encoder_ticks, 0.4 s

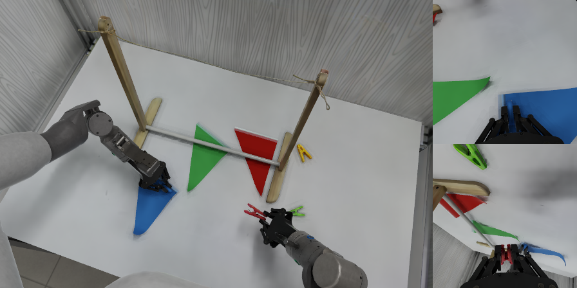R joints -14 19 -24 -126 132 -32 -63, 312 -43 108, 39 49 -78, -92 19 -34, 15. L joints -55 53 98 -61 -35 -35 -65, 328 233 14, -24 -71 -66, -94 33 -1, 8. Camera 134 23 897, 38 13 -92, 31 -95 0
1885,2269,1780,612,3551,1682,1333,15,1420,2649,3161,1353,1650,1654,1310,8

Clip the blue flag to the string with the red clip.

1896,2264,1773,602,3528,1737,1343,11,1400,2650,3192,1349,1643,1652,1322,0
